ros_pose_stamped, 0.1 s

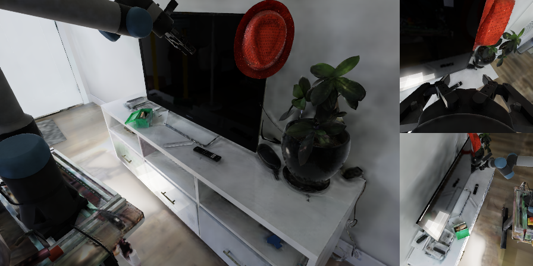R 561 -178 705, 36 -59 -73, -68 -69 23, 85. Camera -174 -625 882, 74 43 -53, 47 -88 -5
pose: {position: {x: 0.5611, y: -0.1785, z: 0.7051}, orientation: {x: 0.874, y: -0.314, z: 0.287, w: 0.234}}
gripper: {position: 0.0849}

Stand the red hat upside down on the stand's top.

pose: {position: {x: 0.5996, y: -0.2120, z: 0.7119}, orientation: {x: 0.832, y: -0.319, z: 0.350, w: 0.290}}
